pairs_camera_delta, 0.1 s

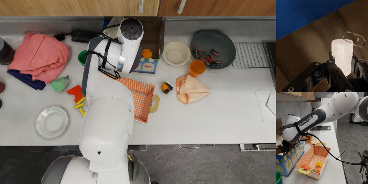R -60 -240 822, -12 -13 98, 60 -80 -4, 31. Camera 795, 1 -30 -95

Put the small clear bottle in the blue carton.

position x=-19 y=+4 z=+19 rotation rx=-3.5 ry=-2.9 rz=+4.5 grip=-31
